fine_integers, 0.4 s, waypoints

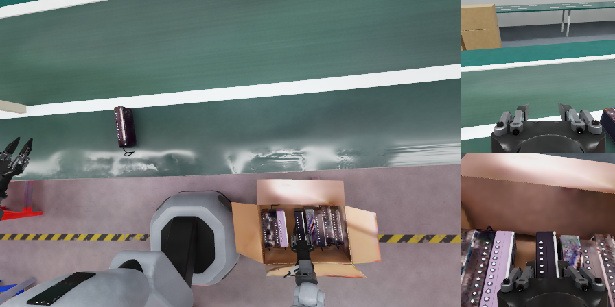R 100 -597 -170, 64 -1 -77, 10 -99 10, 34. L 485 308 243, 88 -12 -47, -13 -99 0, 48. Camera 403 -503 954, 1 17 -99, -4 -98 -17
10021,-59662,-16963,28940,1940,10425,3393,48517,30750,24346,26248,-1715,15825,4820

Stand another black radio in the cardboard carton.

10279,-60458,-17828,28648,1881,10388,0,48513,30725,24357,26230,-1734,15820,4882
